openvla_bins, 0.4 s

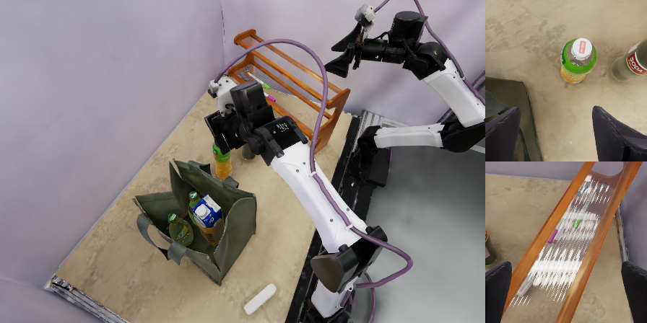R 275 -327 797, -88 -27 39, 43 -80 41, 90. L -43 -71 691, -50 -21 84, 77 -54 33, 59. Camera 874, 0 -56 -83

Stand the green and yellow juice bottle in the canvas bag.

128 128 128 128 128 128 255 129 120 170 137 132 146 165
